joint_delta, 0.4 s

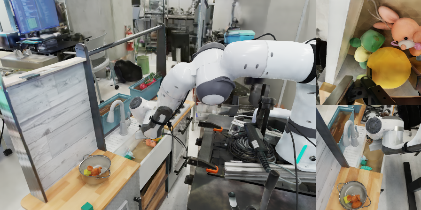R joints 15 88 -36 -72 11 147 76, 626 -247 -47, -12 -52 -85, 96 17 -24, 56. Camera 256 766 715, 30 -83 -47, -94 -33 0

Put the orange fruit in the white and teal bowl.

R522450499445495502494459
